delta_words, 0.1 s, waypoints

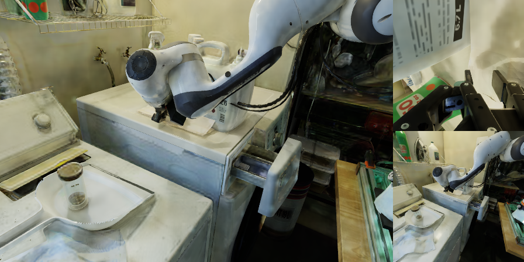R -77 343 785, 10 63 77, -38 74 -56, 31. Camera 373, 2 47 88, 100 -5 0

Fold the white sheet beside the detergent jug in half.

R left 10 up 30 near 10 tipaway 0 open 3
